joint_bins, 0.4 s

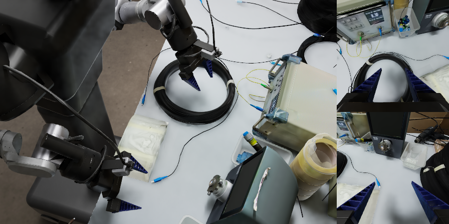R joints 47 -21 14 -142 -7 31 -88, 244 -216 128, 80 13 -59, 16 -99 0, 103. L joints 4 22 -5 -142 21 87 89, 332 188 162, 57 -21 -79, -37 -93 -2, 71. Camera 407 -479 1004, -16 52 -84, 96 29 0

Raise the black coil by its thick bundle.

128 128 128 128 128 128 128 255 140 133 109 129 124 133 137 172
